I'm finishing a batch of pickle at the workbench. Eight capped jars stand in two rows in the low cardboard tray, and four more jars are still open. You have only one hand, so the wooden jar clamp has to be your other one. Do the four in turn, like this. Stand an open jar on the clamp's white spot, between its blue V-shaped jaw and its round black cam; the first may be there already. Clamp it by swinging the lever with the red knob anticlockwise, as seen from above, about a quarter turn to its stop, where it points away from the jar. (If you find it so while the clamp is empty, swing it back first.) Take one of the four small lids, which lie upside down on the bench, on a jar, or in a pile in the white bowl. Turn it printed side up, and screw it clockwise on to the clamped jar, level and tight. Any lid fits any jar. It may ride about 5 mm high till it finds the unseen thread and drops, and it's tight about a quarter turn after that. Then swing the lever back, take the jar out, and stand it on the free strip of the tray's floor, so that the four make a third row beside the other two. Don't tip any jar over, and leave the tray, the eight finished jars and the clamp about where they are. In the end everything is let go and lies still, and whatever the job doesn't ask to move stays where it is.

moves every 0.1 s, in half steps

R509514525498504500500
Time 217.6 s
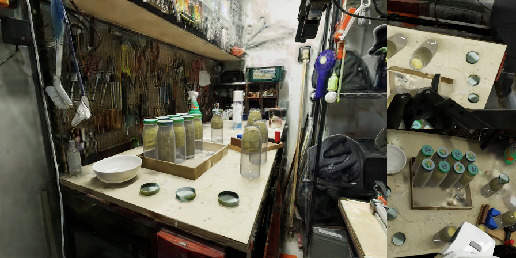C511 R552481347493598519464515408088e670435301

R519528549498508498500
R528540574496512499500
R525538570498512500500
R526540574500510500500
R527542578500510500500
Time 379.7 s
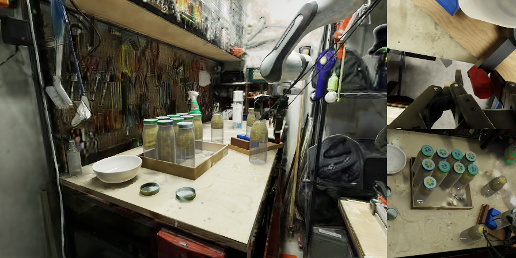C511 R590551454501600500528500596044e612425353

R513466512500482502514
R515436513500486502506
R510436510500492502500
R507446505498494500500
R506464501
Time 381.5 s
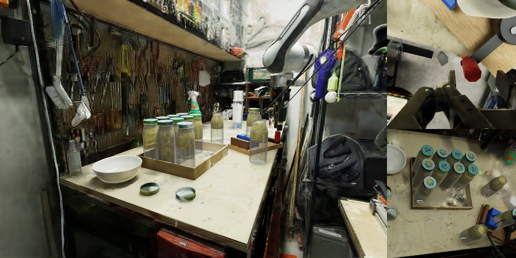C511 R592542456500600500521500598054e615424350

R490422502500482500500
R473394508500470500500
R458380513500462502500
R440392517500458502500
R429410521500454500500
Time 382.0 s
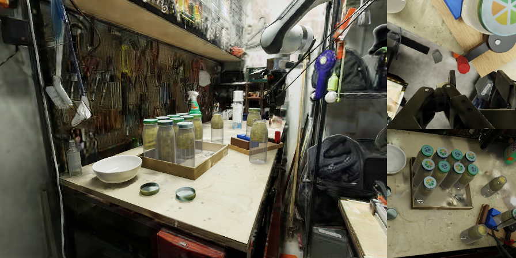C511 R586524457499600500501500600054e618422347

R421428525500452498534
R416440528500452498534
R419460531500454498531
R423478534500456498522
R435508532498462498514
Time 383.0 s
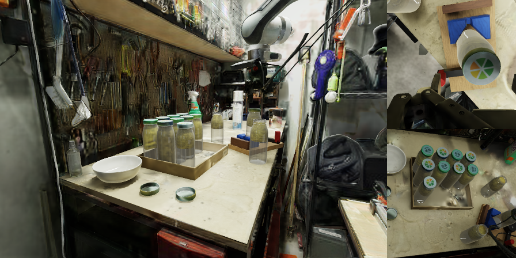C511 R570517461503600499460502592087e610425351

R477536517501496506500
R477536517501496506500
R479536517502498508500
R479536517504498507500
R481534514504498507500
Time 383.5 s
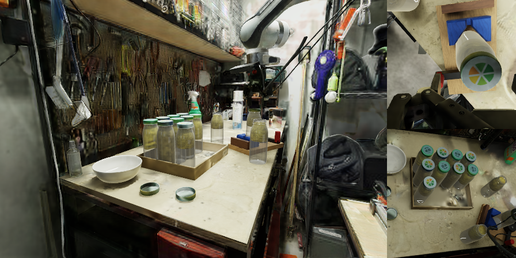C511 R569521462503600499458502591087e608426352

R482530512504498507500
R482526510502500508500
R482522510502500508500
R482522510502500508500
R484522510502500508500
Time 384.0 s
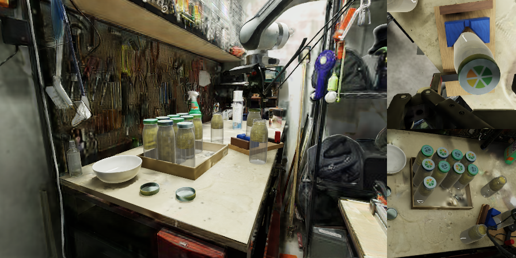C511 R568522462502600499458502591087e608426353

R488520509
R493514506
R496506503
hold
hold
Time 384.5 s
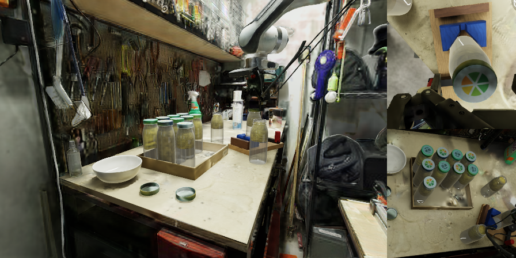C511 R567525464500600500458500591087e607427354

R500496498
R500496498
R500496498
R500496498
R500496498
R500496498
R500496498
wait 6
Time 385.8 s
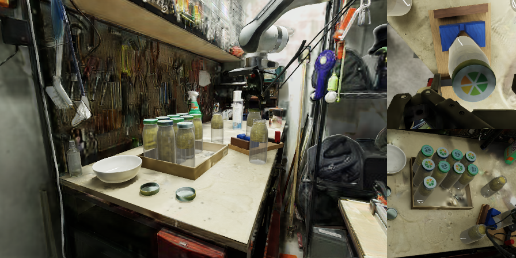C511 R567524464499600500458500591087e607427354

R502502498500500498460
R502502498500500498460
R502502498500500498460
R502502498500500498460
R502502498500500498460
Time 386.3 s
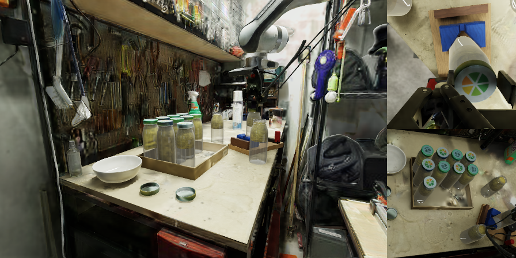C511 R567524463499600500458500591054e607427354

R504502497500500498460
R504502499500500498460
R504502499500500498460
R504502499500500498460
R504502499
R504502499
R504502499
R504502499
R502454498500496498490
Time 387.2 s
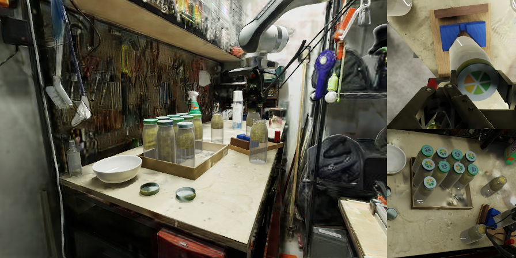C511 R567524463499600500457500590051e607427354

R502406500500490498490
R500358500500486500490
R496322501500482502490
R496354501501486504490
R491368498503484504490
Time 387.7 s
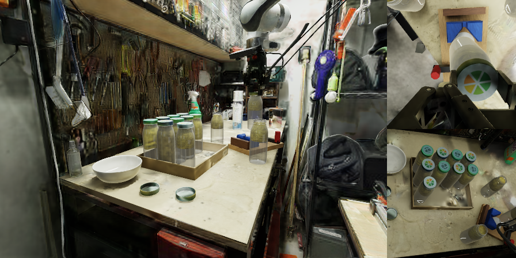C511 R568504462500600499451501587051e610425351

R487384499502482502490
R473402487502476500490
R459414478502472502490
R443440461502466502490
R434460447502462502490
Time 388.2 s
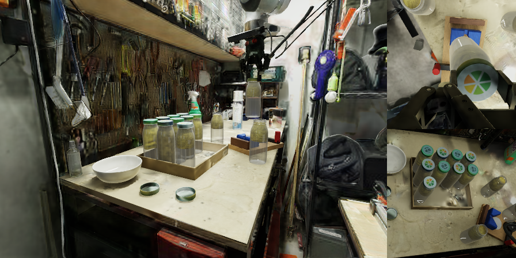C511 R562491457500600499439501579051e612423348

R443472451502466502490
R441484445502466502490
R444492438502466502490
R443494432502464502490
R438494429503462504490
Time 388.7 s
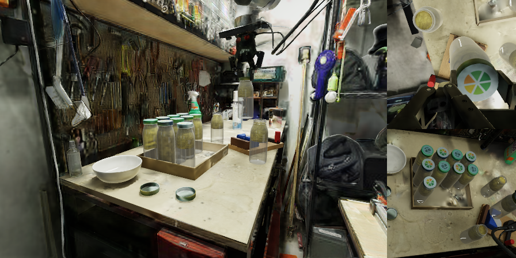C511 R551492445502600498424503564051e613422344

R434494430503460505490
R435494434506460507490
R432496437506460507490
R430496441508460507490
R429496445506462507490
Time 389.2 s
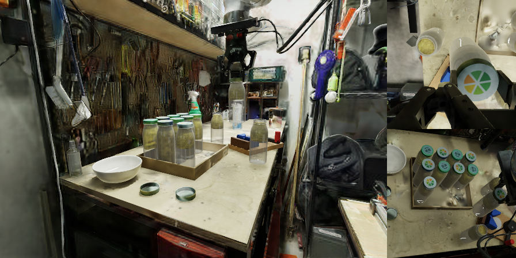C511 R540493432503600497411504546051e614421340

R424496451506462507490
R419496454506462507490
R418496460506462509490
R412498469506462509490
R405500477506462507490
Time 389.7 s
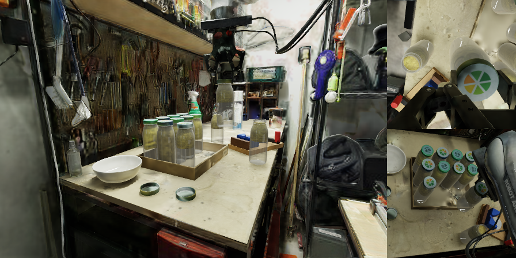C511 R526495420503600498403503522051e612421339

R405502485506462507490
R398510493504462507490
R392518500504460507490
R408512509504470507490
R417530511502472508490
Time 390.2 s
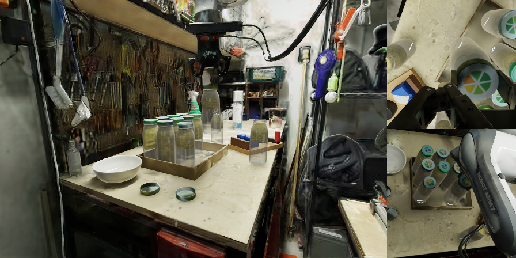C511 R514500414504600499400504500051e606423340

R427540513502474508490
R440534515500478508490
R450536515500484508490
R460532515500486508490
R464528512500490510490
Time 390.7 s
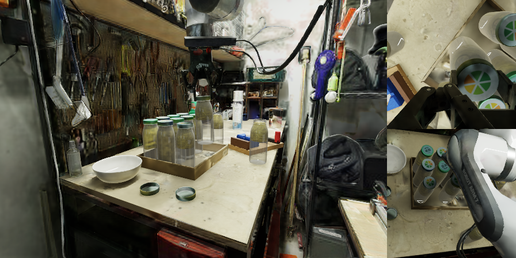C511 R509509415505600500401505489051e600425342

R469524509500490510490
R471520508500492510490
R475516505498494511490
R475512505498494511490
R475512505498494511490
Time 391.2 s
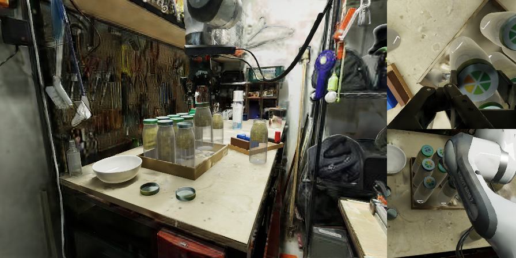C511 R508514415505600500401505485051e599426343

R473512506499496513490
R473510508501496512490
R475504507500496510490
R475498507500498510490
R475494507498498511490
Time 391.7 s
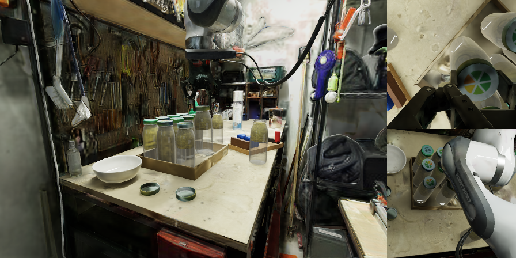C511 R508517415505600500402505483051e599426343

R475492507500498510490
R475492507500498510490
R475492507500500510490
R479494506498500509490
R485496505499500506490
R491496506
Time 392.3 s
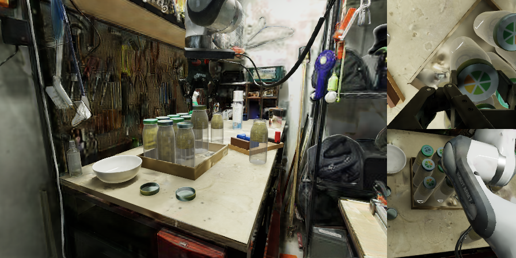C511 R505516415500600500402500483051e599426343

R495498505
R496498503
hold
hold
hold
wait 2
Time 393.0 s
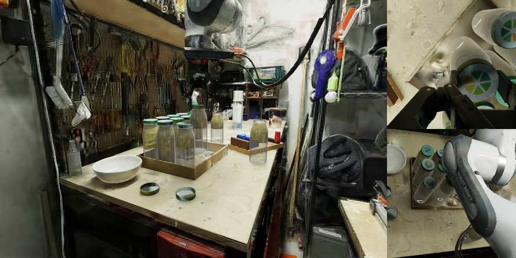C511 R505516416500600500402500483051e598426343

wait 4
R497522496
R493538495
R491550494
R491544496
R493540495
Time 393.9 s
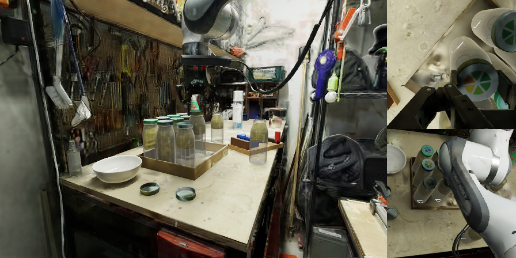C511 R503522416501600500402501482051e596427344

R497534495
R499530494
R500528492
R500526492
R500524492
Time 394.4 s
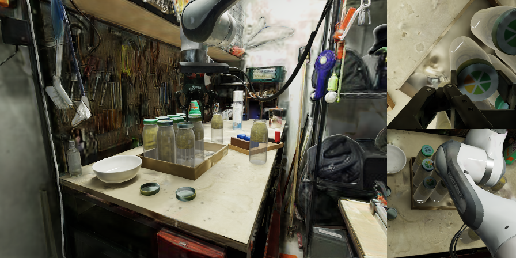C511 R502526416501600500402501482051e594428345

R500524490
R500522490
R502518491
R504512491
R507508492
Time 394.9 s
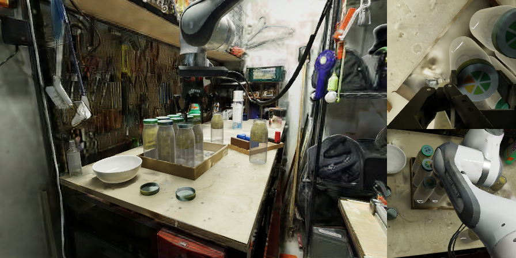C511 R501529416501600500402501482051e593429346

R507506492
R507506492
R507506492
R507506492
R507506492
R507506492
R505506493
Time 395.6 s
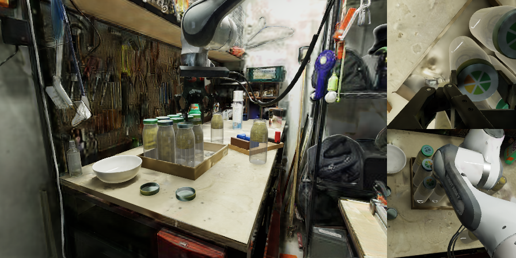C511 R501529415499600500402500482051e594428345

R503506493
R503506493
R501506494
R501506496
R501506496
R501506496
R501506496
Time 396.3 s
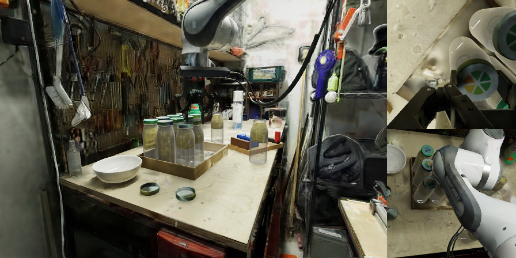C511 R501529415499600501401499483051e594428345

R501506496
R502506498
R502506498
R502506498
R502506498498500498514
R502504498498500498513
R502504498498500498513
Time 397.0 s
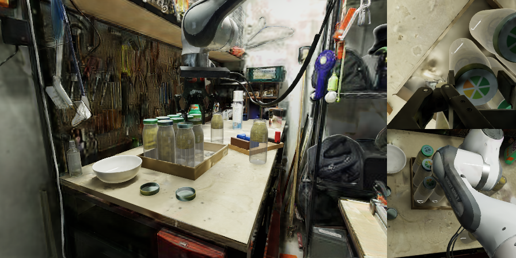C511 R502530414500600500401500483060e594428345

R500500500500500498508
R502460508
R505426513
R524414515500498500500
R546412515
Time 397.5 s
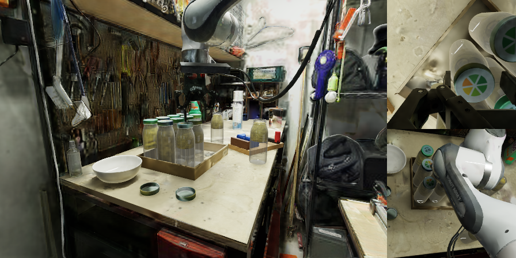C511 R502525414499600500401499483064e596427344

R573428515500494498500
R593444515500490498500
R603460513502488498500
R613470511502488498523
R616474508502488498523
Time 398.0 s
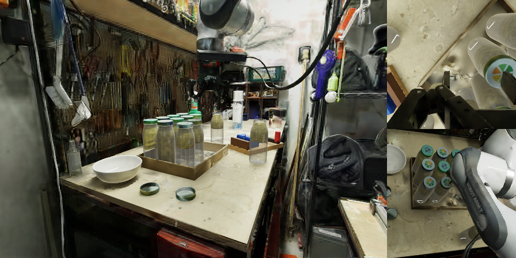C511 R515518416499600498402499482071e605423341

R621474509504488497521
R621474509504488497512
R621472511504488497500
R619472510504486499500
R619474512504486499500
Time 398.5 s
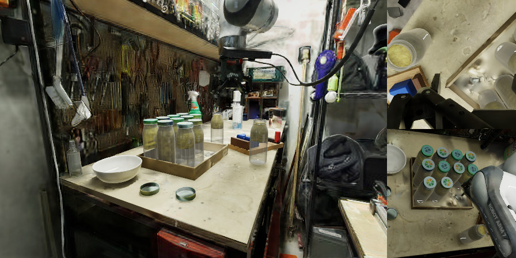C511 R534516418499600498402499479087e617420336

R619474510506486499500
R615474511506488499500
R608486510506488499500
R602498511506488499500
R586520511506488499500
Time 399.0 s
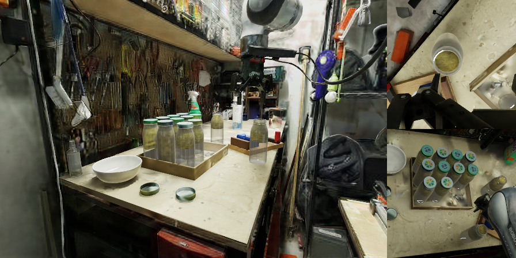C511 R552516419500600497403499475087e627419331

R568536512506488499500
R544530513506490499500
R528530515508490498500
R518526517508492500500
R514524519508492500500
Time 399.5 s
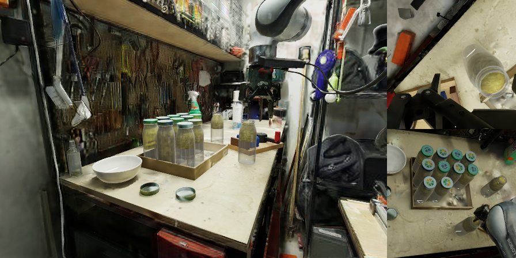C511 R558524418500600496404499473087e629419331

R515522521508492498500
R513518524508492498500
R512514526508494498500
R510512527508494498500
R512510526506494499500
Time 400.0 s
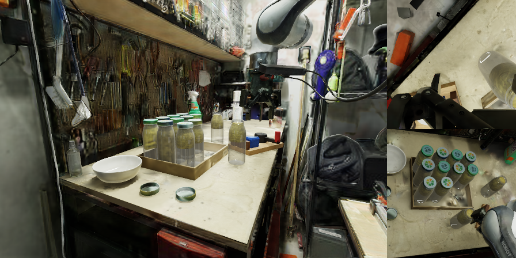C511 R558529417500600497404499473087e628419331

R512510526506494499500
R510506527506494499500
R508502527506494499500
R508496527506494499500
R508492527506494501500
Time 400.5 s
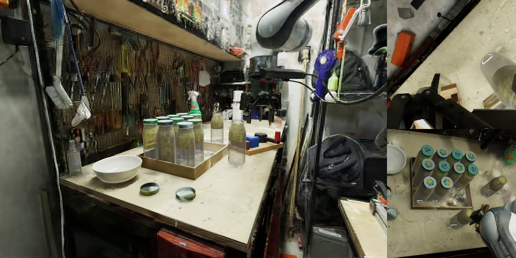C511 R559531417500600497404499473087e627419332

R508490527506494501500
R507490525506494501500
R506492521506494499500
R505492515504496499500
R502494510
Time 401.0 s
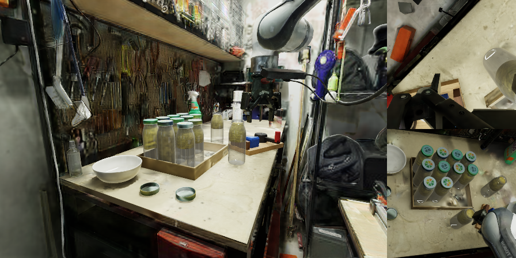C511 R560531420499600499404499470087e627419332

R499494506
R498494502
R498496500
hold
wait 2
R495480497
